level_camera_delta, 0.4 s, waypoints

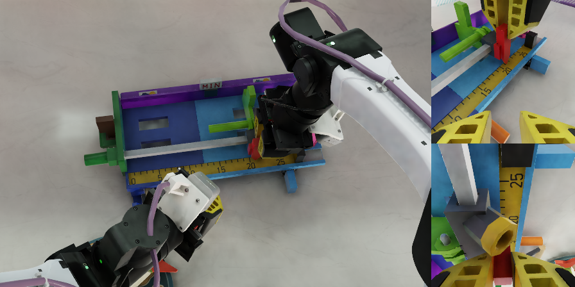R 104 757 340, -32 95 -5, 16 1 -99, 12. L 17 766 254, 63 40 67, 73 0 -68, 22. Camera 859, 4 91 41, 100 -4 0

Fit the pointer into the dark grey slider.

R500502500500500500513 L500500500500500500499
